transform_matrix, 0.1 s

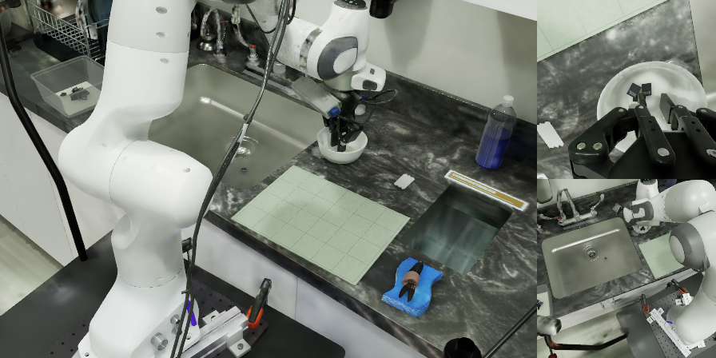R 571 -47 32, 0 -1 -100, 43 90 0, 25. Camera -439 -544 830, 64 44 -63, 57 -82 1
matrix: -0.903 0.430 0.003 0.571 0.430 0.903 -0.007 -0.047 -0.006 -0.005 -1.000 0.032; gripper: 0.025

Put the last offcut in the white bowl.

matrix: -0.902 0.432 -0.001 0.568 0.432 0.902 -0.007 -0.047 -0.002 -0.006 -1.000 0.033
